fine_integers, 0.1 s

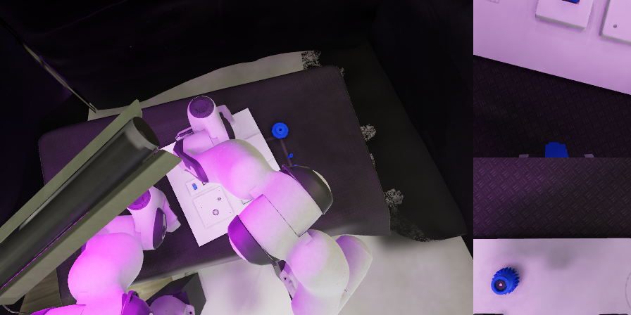R 544 -73 79, 1 2 -100, 12 -99 -2, 50. L 356 153 81, -1 0 -100, -93 -37 1, 12. Camera 194 -61 1257, 20 -7 -98, -32 -95 0
54433,-7256,7861,-31153,-1885,-251,5031,35641,15297,8086,25976,-17617,-100,1160

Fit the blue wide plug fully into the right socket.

51996,-12203,8482,-31321,-2030,-52,5152,36061,13145,8860,27419,-15278,-81,0
